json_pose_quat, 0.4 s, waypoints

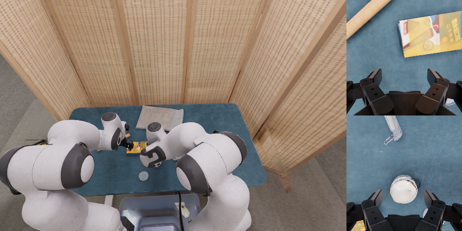R 387 27 79, 0 -1 -100, -99 -10 0, 70. L 420 245 110, 2 -1 -100, -5 -100 1, 77. Camera -113 -68 1098, 64 1 -77, 4 -100 2
{"right": {"position": [0.387, 0.027, 0.079], "rotation": [0.002, 0.743, -0.669, 0.003], "gripper": 0.070}, "left": {"position": [0.420, 0.245, 0.110], "rotation": [0.006, 1.000, -0.023, 0.010], "gripper": 0.077}}

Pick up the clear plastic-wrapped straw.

{"right": {"position": [0.376, -0.052, 0.095], "rotation": [0.002, 0.743, -0.669, 0.002], "gripper": 0.071}, "left": {"position": [0.423, 0.171, 0.106], "rotation": [0.015, 0.992, -0.119, 0.023], "gripper": 0.066}}
